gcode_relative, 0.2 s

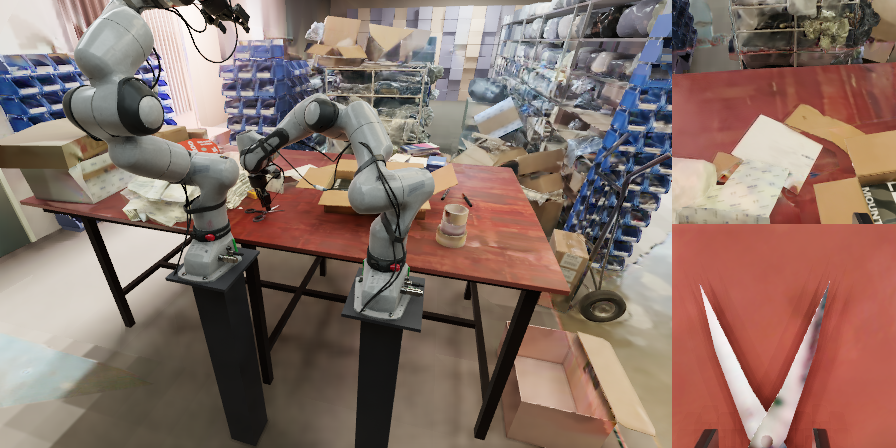R 383 298 28, 10 -12 -99, -67 -74 2, 50. L 319 300 727, 79 -5 -61, -6 -100 0, 89. Camera -865 -387 703, 84 24 -48, 27 -96 0

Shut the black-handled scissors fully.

T1 G91 G1 X0.2 Y0.2 Z-3.9 A0.2 B-0.3 C0.1 S50.0
